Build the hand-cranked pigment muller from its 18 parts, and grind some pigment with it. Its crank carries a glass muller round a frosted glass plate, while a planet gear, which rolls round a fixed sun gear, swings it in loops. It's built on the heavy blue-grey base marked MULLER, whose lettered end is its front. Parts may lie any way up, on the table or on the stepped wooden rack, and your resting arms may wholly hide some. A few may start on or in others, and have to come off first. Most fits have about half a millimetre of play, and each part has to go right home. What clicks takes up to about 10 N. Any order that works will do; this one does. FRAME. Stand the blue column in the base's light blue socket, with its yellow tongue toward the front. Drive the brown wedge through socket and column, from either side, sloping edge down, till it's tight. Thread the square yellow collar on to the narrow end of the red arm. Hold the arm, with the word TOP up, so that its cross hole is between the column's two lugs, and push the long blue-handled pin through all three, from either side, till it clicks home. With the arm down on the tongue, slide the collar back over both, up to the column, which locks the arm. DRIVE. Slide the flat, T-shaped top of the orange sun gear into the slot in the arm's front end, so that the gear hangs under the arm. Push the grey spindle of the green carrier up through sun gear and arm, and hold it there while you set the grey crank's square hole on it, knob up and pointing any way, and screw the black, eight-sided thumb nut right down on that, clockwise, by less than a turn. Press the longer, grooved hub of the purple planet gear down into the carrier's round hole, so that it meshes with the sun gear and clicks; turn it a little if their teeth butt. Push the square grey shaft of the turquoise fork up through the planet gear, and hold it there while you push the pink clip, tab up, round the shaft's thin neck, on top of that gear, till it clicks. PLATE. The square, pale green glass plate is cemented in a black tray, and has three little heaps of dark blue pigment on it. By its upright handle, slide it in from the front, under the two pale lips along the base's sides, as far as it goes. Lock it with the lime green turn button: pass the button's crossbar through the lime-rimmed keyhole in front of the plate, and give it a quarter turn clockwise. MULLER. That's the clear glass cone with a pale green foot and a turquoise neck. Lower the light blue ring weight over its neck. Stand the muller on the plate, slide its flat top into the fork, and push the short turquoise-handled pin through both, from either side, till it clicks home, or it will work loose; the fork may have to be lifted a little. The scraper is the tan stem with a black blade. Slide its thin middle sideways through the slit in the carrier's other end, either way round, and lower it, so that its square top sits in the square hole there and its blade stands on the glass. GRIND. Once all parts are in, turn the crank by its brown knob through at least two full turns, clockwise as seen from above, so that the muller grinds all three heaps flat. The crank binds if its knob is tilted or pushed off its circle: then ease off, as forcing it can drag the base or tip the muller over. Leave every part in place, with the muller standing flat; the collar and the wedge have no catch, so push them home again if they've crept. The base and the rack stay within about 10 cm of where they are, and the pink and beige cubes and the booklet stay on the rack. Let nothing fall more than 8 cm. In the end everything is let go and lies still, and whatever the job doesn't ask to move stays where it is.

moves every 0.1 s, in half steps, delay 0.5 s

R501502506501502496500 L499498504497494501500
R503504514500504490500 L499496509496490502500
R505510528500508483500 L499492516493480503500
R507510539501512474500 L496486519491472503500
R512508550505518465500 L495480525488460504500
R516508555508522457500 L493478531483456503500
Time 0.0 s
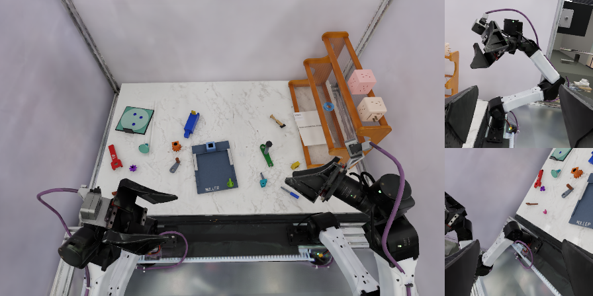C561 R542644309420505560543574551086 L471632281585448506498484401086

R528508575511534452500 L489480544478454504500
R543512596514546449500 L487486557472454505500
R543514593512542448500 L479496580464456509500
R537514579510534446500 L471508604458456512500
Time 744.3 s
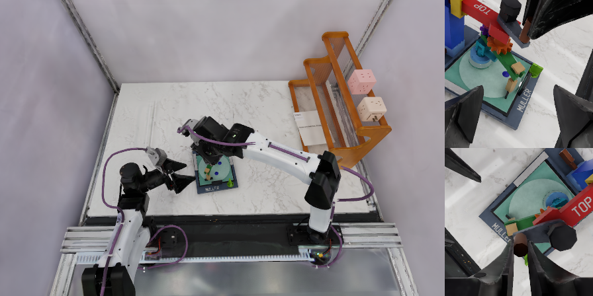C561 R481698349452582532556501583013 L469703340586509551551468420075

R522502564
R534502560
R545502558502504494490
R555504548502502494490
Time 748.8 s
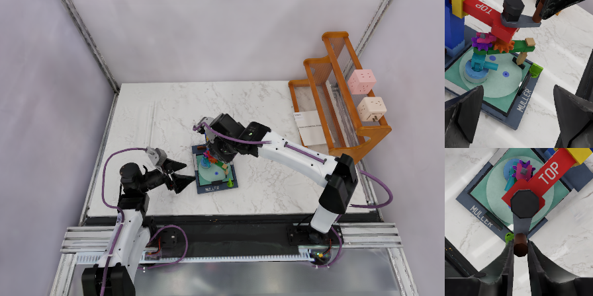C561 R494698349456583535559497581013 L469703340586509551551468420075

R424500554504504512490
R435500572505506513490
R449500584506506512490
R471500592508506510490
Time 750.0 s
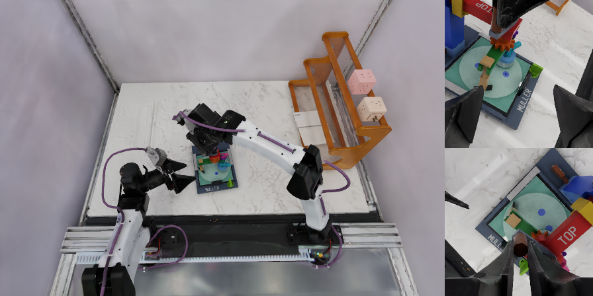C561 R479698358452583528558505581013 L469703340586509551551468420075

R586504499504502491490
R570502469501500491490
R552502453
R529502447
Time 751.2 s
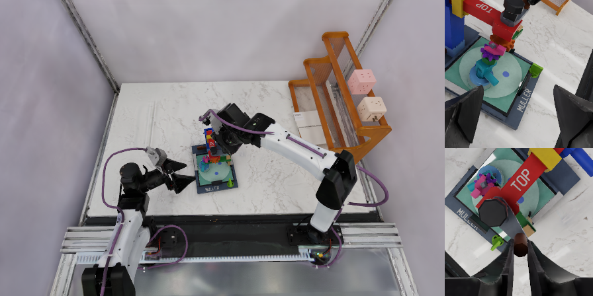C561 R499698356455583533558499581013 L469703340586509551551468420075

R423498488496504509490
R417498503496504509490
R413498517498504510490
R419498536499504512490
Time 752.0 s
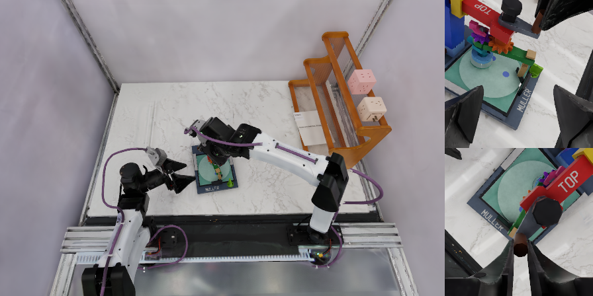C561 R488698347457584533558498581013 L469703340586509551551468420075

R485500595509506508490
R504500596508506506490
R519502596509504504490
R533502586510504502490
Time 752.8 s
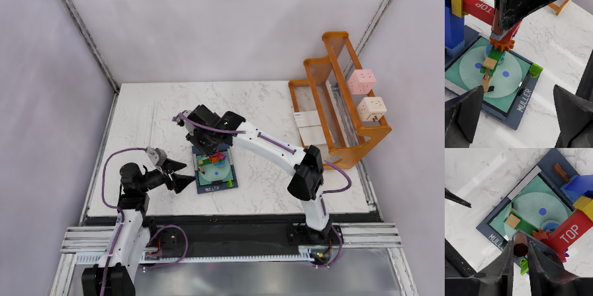C561 R479698357453583528558505581013 L469703340586509551551468420075

R598506531512510486490
R594508522507510483490
R592510501502508480490
R585512483498506479490
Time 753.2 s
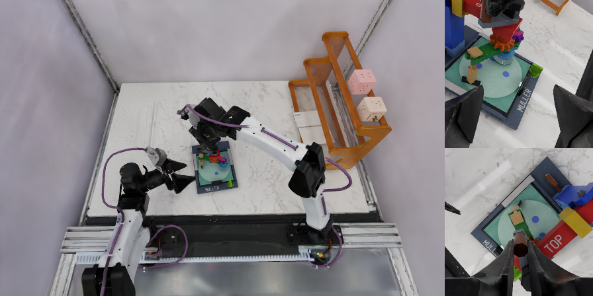C561 R480697362446580528555508583013 L469703340586509551551468420075

R585512476496506478490
R587514473494508477490
R589514470491508474490
R590516465489508473490
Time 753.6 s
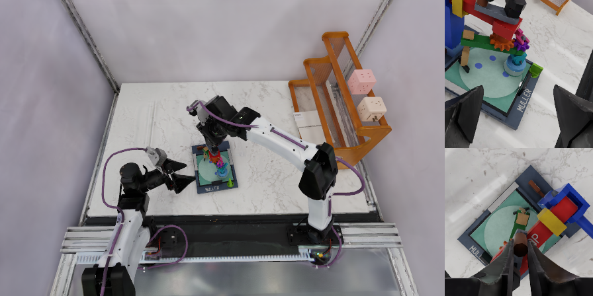C561 R484696366444575534556505583013 L469703340586509551551468420075

R592516459488508472490
R595518454487510469490
R595518454487510469490
R594518456486508468490
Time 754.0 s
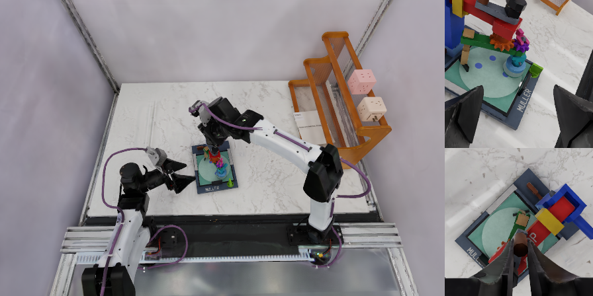C561 R484696366441573536555504583013 L469703340586509551551468420075

R592518455483508469490
R592520455483508469490
R592520455483508469490
R592520455483508469490
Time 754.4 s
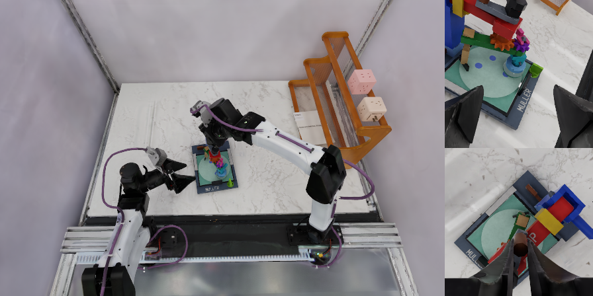C561 R485695366440571538556503583013 L469703340586509551551468420075

R592520455481508467490
R592520455481508467490
R592520455481508467490
R574520466481508467490
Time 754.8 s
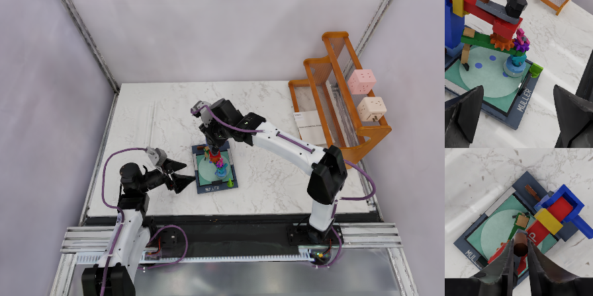C561 R485695366440571538556503583013 L469703340586509551551468420075

R558520477481508467490
R556520476481508467490
R543518484483508469490
R536518491487508474490
R527518497488508475490
R524518497490508479490
R518518503491508482490
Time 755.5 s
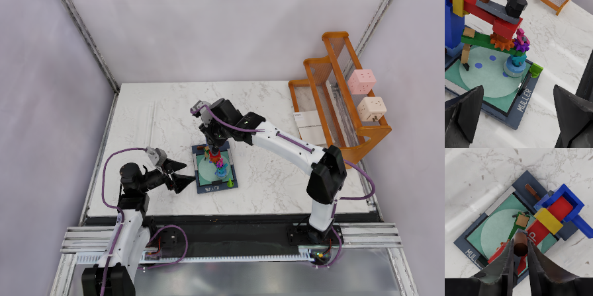C561 R485695366442573537556503583013 L469703340586509551551468420075

R515516506494508484490
R510516510495508487490
R506514512496508488490
R501514516498510489490
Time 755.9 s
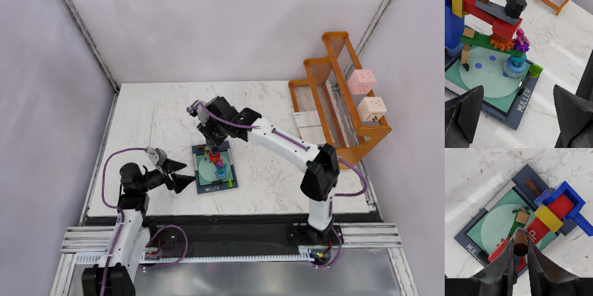C561 R485696366446577534556502583013 L469703340586509551551468420075

R497514518498508492490
R500514514500508493490
R500512514501508496490
R500512514501508496490
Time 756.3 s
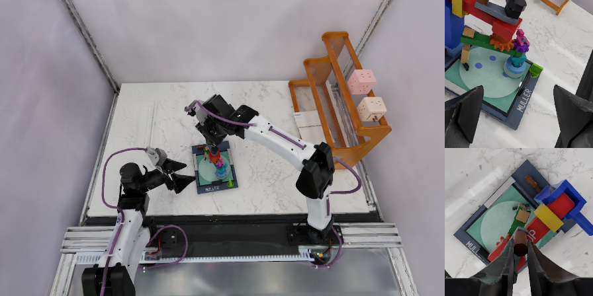C561 R485696366449579533556502583013 L469703340586509551551468420075

R500512514501508496490
R500512514501508496490
R500512514502506497490
R500510514502506497490
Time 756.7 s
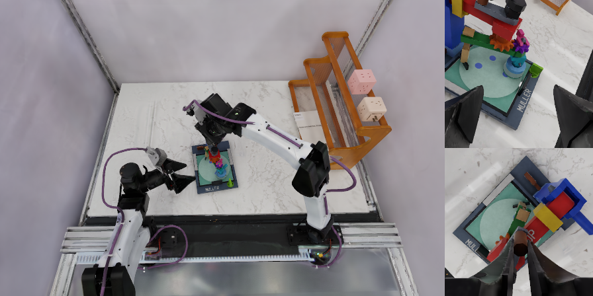C561 R485697366451581532557502582013 L469703340586509551551468420075

R501510513
R501510513
R499508512
R498508510
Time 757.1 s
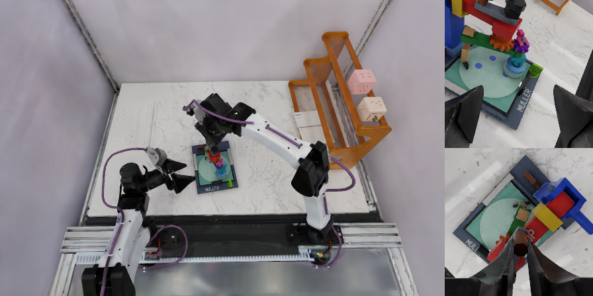C561 R485697366452582532558502581013 L469703340586509551551468420075

R497508508
R497508508
R497506508
R497506508
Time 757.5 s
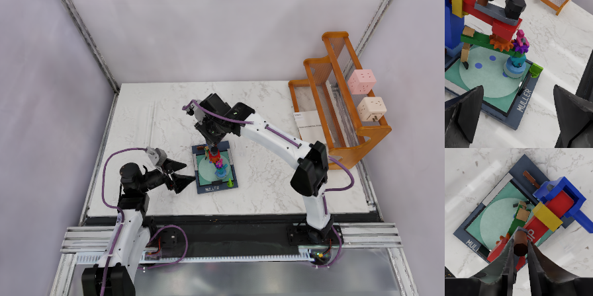C561 R485697366453582533559502581013 L469703340586509551551468420075

R499504504
R500502500500500500490
R500502500500500500520
R502502501500500500520
R500502500500500500518
R491490499500498507500
R488482496500496510500
R486482495500496510500
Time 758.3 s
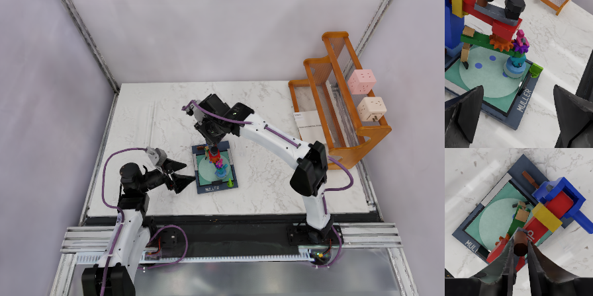C561 R485697367453582533559501580014 L469703340586509551551468420075

R486482495500494510500
R486482495500496510500
R488482496500496510500
R490482498502496508500
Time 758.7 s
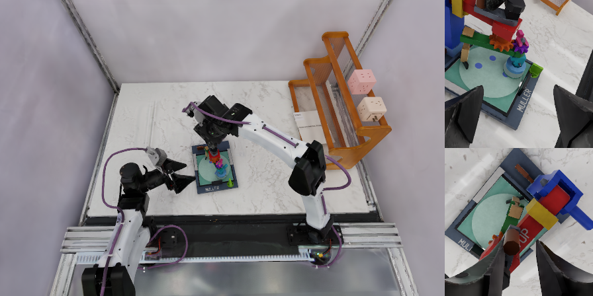C561 R486700367458584534561498579032 L469703340586509551551468420075

R491484499503498507500
R493484503503500507500
R496484502504500505500
R498486503
R501488503
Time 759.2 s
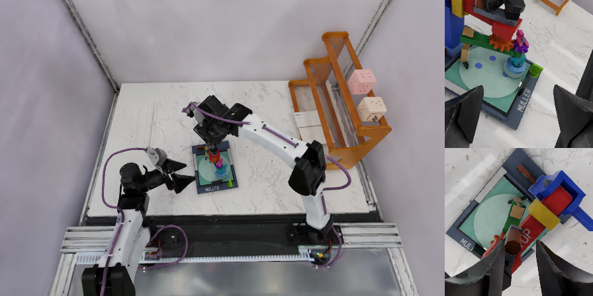C561 R486700367457584532560500580032 L469703340586509551551468420075

R502492501
R502496501
hold
R502504501
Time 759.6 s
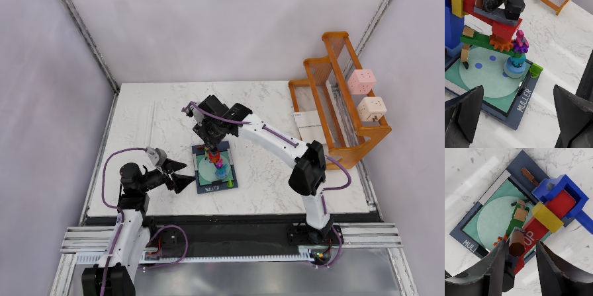C561 R485699367455583532560501580032 L469703340586509551551468420075

R502504501
R502504501
R502504501
R502504501
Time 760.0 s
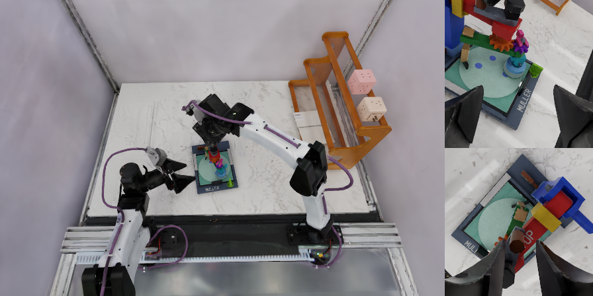C561 R485697367454582533560501580032 L469703340586509551551468420075

R502504501
R502504501
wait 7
R509490494 L500506510499504504460
R515476489 L501512520502506508460
R528456473502498501538 L500522539504514515467
R540434460505498503538 L501520554511520520493
R553430442511496512526 L500516566520526524500
R557438428516494519500 L503516570525530527500
R550460432516494519500 L503514558526530523500
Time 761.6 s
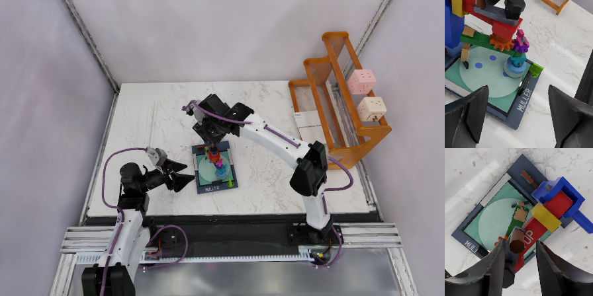C561 R485697367454582533560501580032 L469705341586511551551467421037

R535488449520494524500 L505514552523532523500
R520516460522492528500 L506524548518532523500
R520540460521492529500 L507528546514532522500
R519538462522492532500 L506534551512534525500
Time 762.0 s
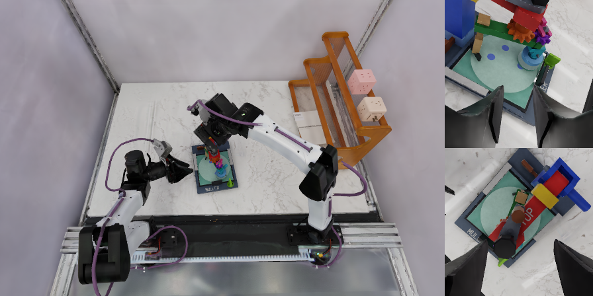C561 R494691359452581535560501580069 L468712351587521544549470418030

R512522469525490537500 L505540552511534527500
R502506480525490534500 L505534542508530523500
R500502483523492533500 L502536536507526522500
R496500488521492529500 L501534527504522519500
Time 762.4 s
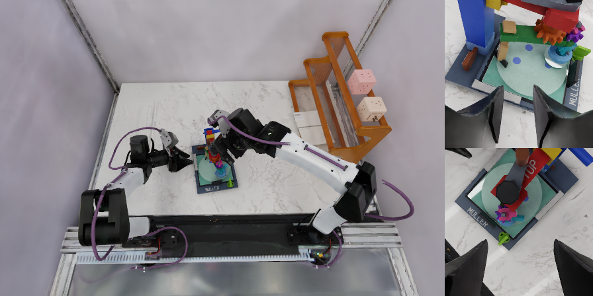C561 R505695350447575539559500580069 L467715361589529536542484411030

R500506486519492525500 L501530527504520519500
R494498491514492519500 L500522517500516514500
R492494494513494516500 L500518510499514512500
R492494497511494515500 L500514507498512510500
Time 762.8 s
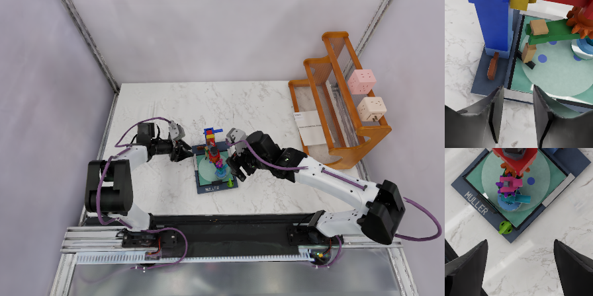C561 R511702343437565544558501582069 L468721371589538526530493405030

R499502494511494512500 L500514510498510510500
R500502493509494511500 L503514509497510508500
R498498496510494510500 L503512507497508508500
R497498498509496508500 L503510507495508507500
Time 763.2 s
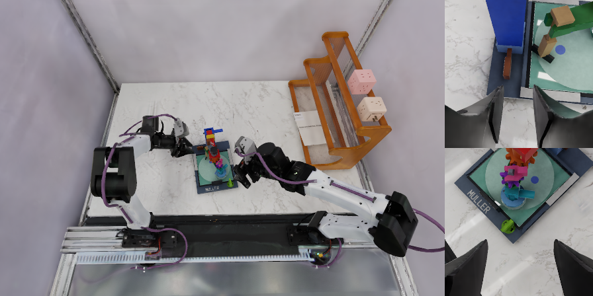C561 R513704340432557546556502583069 L468725376588544520523498403030

R498500496509496508500 L503508507495508507500
R498502496509496508500 L503506507497508505500
R497500498507496507500 L502506501495506504500
R493494500505496506500 L503504495496504502500
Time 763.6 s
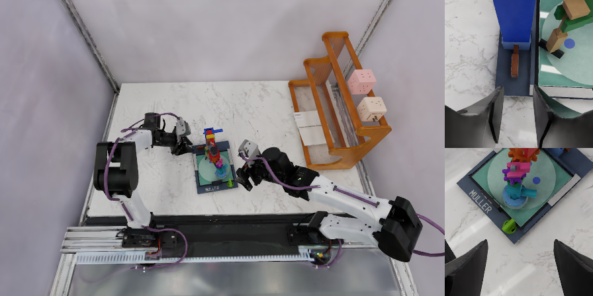C561 R514706338429553547556502583069 L467727379586547517520501402030

R489492502504496505500 L503502492494504501500
R491492503505496503500 L505500493494504501500
R491494503503496502500 L505498493494502501500
R491494503503496502500 L505498493496502499500
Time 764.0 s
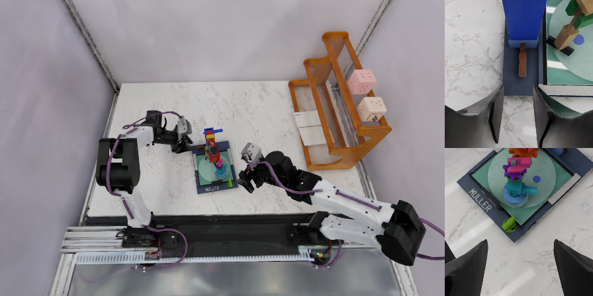C561 R516707337428550548556501583069 L467728381585550516517502401030

R493496503 L503498495
R493498503 L502500497
R496500502
hold
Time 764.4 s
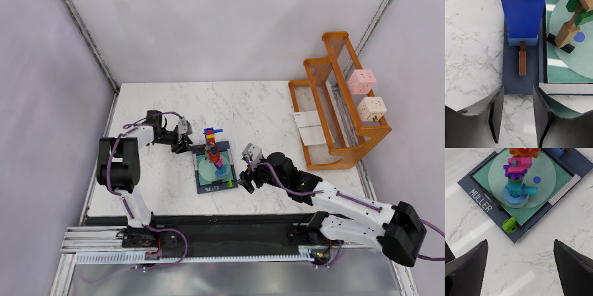C561 R515707337427549548555501583069 L467728380585551515516502401030

hold
hold
hold
hold
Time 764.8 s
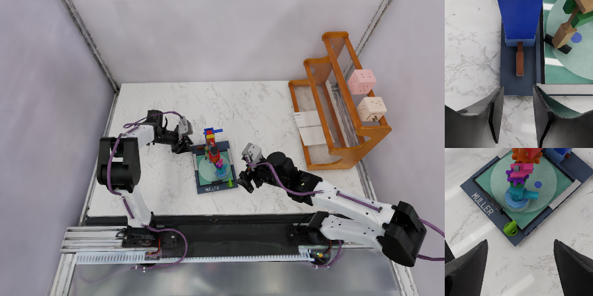C561 R514706338426547547554501584069 L467728380585551514516500401030

L512502501
L520506502
L527512504
L527516504
L520518502
L516520501496496499500
L509520497494496501500
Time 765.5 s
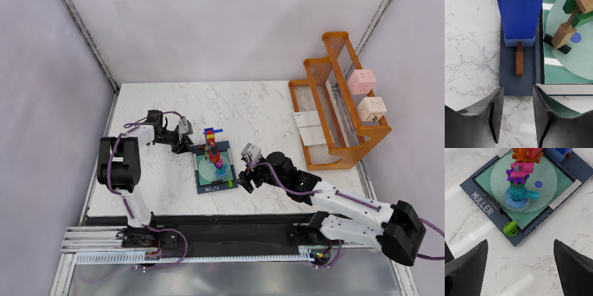C561 R514707338426548547554501584069 L469728380585551513515501401030

L508522496494496501500
L509522497494496501500
L511522498496496502500
L508522496496496502500
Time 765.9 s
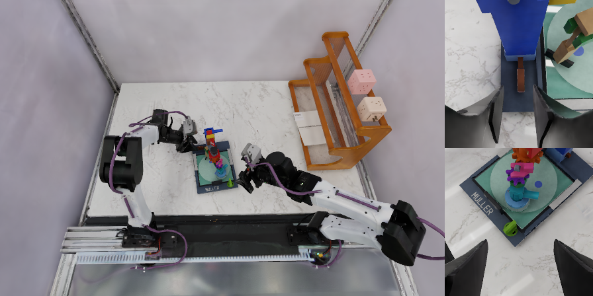C561 R514707338426548547554501584069 L473728381586550513513503401030

L502520494496494502500
L495518494496494502500
L493516493495494504500
L493514495495494504500
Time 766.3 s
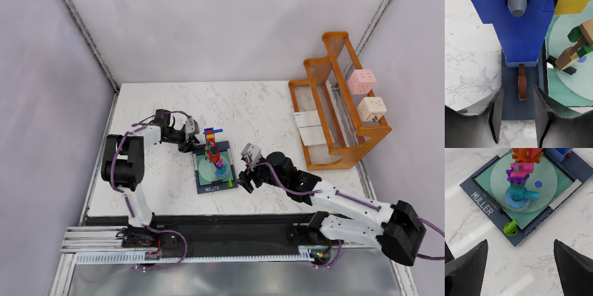C561 R514707338426548547554501584069 L475730382586549512513502401030

L493514495495494504500
L495512494
L495508497
hold
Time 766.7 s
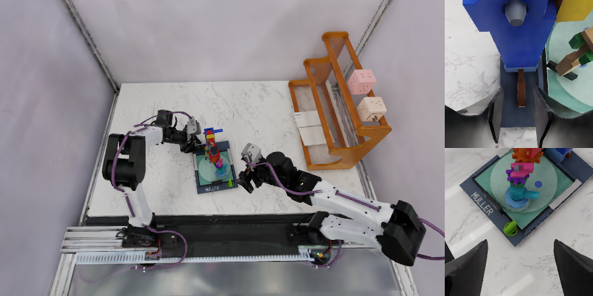C561 R514707338426548547554501584069 L476730382586549512513501401030

hold
hold
hold
L500498500503502499470
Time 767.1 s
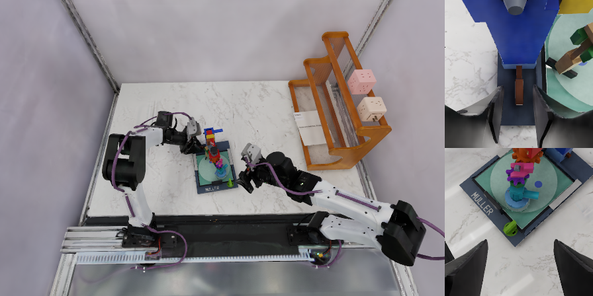C561 R514706338426548547554501584069 L475732381585550513515499401030

L500498500501502498470
L500498500501502498482
L500498500503502499493
L500498500503500499493
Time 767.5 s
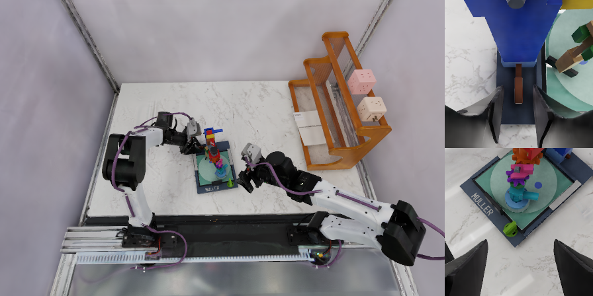C561 R514706338426548547554501584069 L475733381585551513516499401030

L500498500501500498493
hold
hold
hold
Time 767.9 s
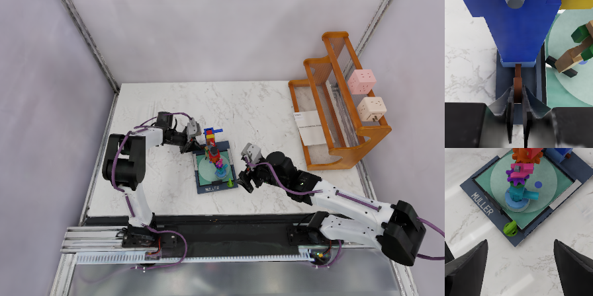C561 R514706338426548547554501584069 L475733381585551513516499401007

hold
L510490500503504495493
L521484498504508491493
L529476496506512487493
L541470494509514484493
L549462493509518480493
L559456492512520476493
L567448491512524472493
L577442488514526469493
L576442489514526469493
L576442489514526469493
L576442489513526470493
L574442488513526470493
L574442488513526470493
L574442488513526470493
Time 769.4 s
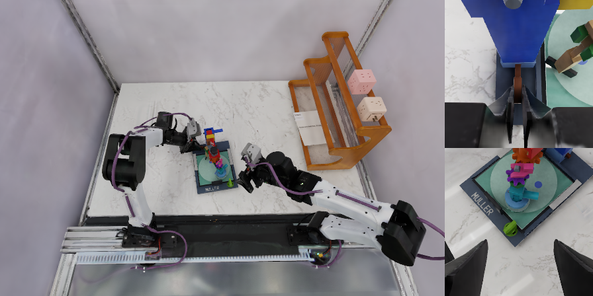C561 R514706338426548547554501584069 L476732381585550513515499401007

L574442488513526470493
L574442488513526470493
L580438487516528467493
L584434488517530465493
L588430486518532464493
L593426485519534462493
L597422482521536459493
L600418482522538457493
L606414481524540456493
L609408480525542454493
L609410480525542454493
L609410480525542454493
L609410480523542453493
L609410480523542453493
L609410480523542453493
L609410480525542454493
L609410480525542454493
L609410480525542454493
L593420482521536459493
L579432484517532465493
L565444487515526471493
L551454489512522476493
L540464491509518480493
L533470491507514483493
L525476493505512486493
L525476493505512486493
L520480492504510488493
L516484494504508491493
L511488495503506492493
L506492495502506494493
L502496497501504496493
L498498496499502497493
L498498496499502497514
L501498496499504497514
L503498495499504497513
L503498495
L505498493
L505498493
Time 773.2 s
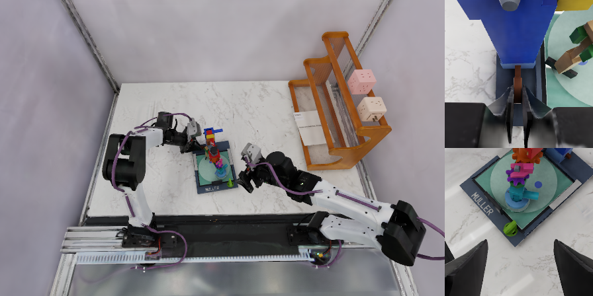C561 R514706338426548547554501584069 L476732381586550513515500401008

L505498493
L502498494
L502498494
hold
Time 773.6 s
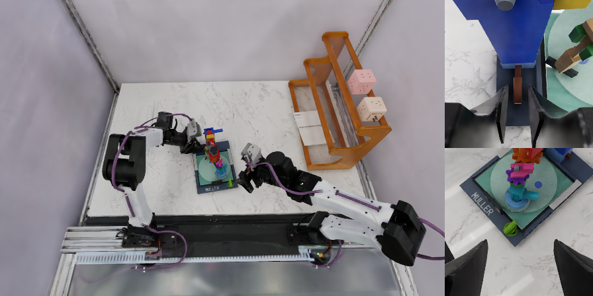C561 R514706338426548547554501584069 L476732381586550513514502401021

hold
hold
hold
hold
hold
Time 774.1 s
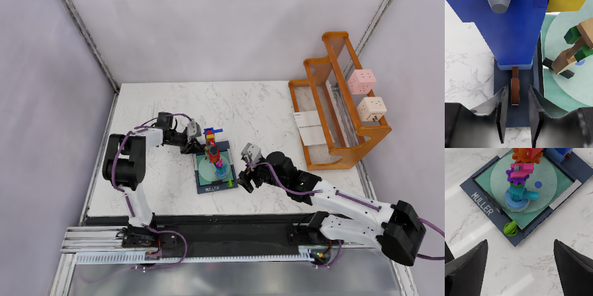C561 R514706338426548547554501584069 L476732380586549511513500401021

L494486505
L490470508
L483446510500498500532
L478422511499494502532
L473400518497484505523
L472386522493474507500
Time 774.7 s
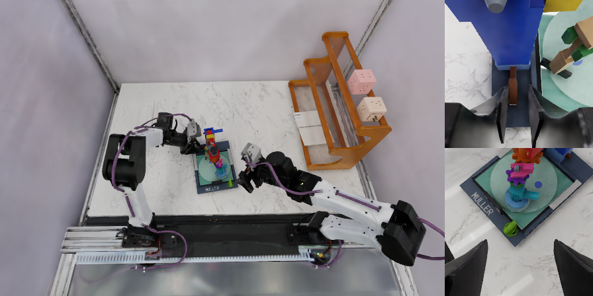C561 R514706338426548547554501584069 L476732379586549511513499401021

L471378528486462513500
L464384534480454518500
L461394531475448522500
L459402528472444522500
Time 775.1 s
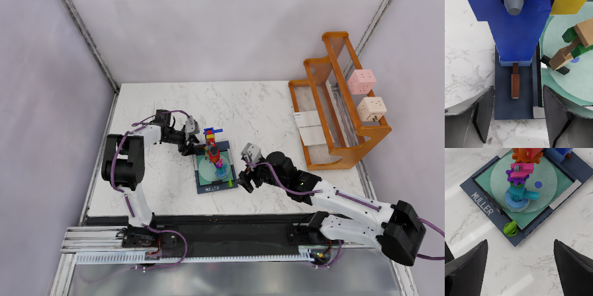C561 R514706338426548547554501584069 L474726381586550511515496401052

L467422516471442524500
L474436509471440524500
L483452503473438525500
L497458498474440523500
